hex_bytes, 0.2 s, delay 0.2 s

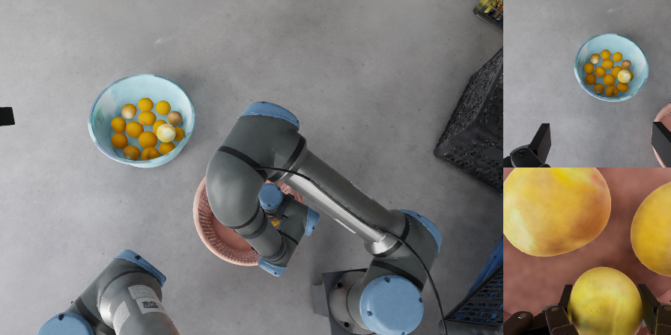R 131 1293 242, 10 99 -2, 53 -4 85, 58. L -416 545 263, -5 88 48, 100 1 10, 88. Camera 1323, 5 95 32, 100 -5 0

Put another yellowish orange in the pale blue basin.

8018027FC8008027F9D5F800800800800800800000
